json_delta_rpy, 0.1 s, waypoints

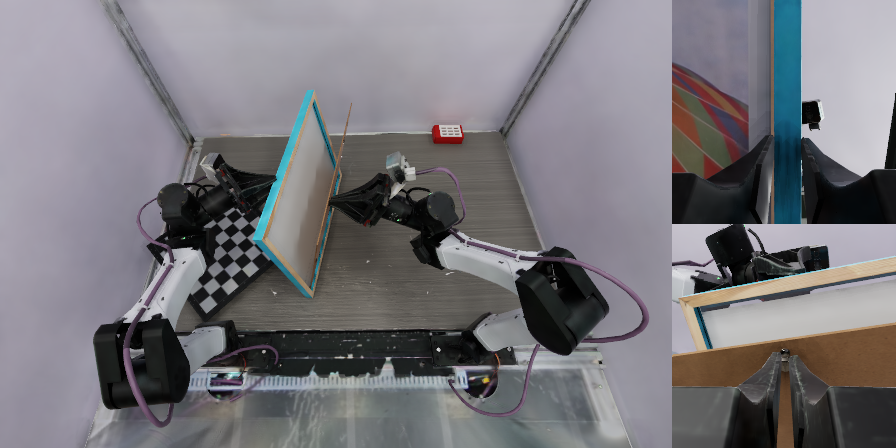R 255 28 306, 20 93 32, 97 -15 -20, 7. L 298 166 317, 59 -81 8, 4 13 99, 20. Camera -116 16 856, 50 2 -87, 0 -100 -2

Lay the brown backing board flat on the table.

{"right": {"position": {"x": -0.1, "y": -1.5, "z": -4.3}, "rotation": {"roll": -0.1, "pitch": 2.8, "yaw": 0.4}, "grip": 0.00}, "left": {"rotation": {"roll": 0.3, "pitch": -0.3, "yaw": 0.3}, "grip": 0.00}}
